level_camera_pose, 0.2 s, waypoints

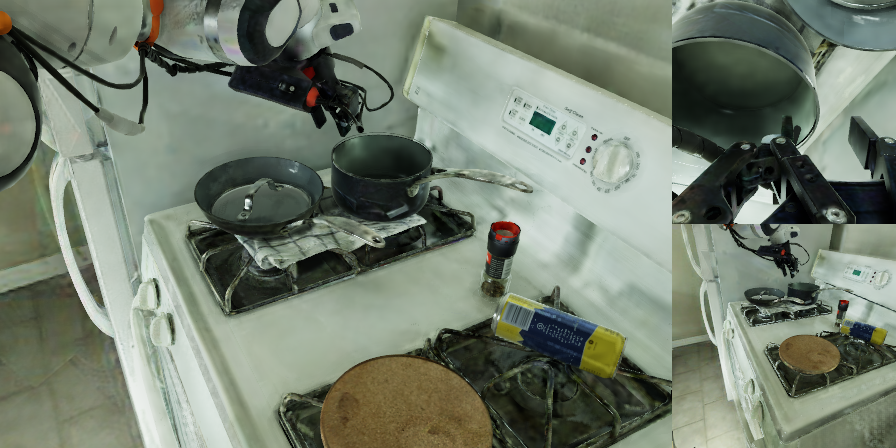R -6 429 876, 27 91 32, -79 1 62, 46. Camera 594, 0 58 81, 100 0 0
R499607469527591532421501562046

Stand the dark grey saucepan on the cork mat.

R500609471525591533421500562046
